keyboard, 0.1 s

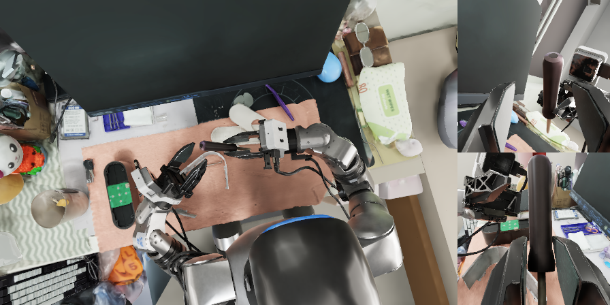R -1 521 54, -99 11 -9, -9 6 99, 19. L -63 502 37, 61 -36 70, 52 -48 -70, 45. Camera 743, 0 100 8, 100 0 0

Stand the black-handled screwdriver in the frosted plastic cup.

R> x19
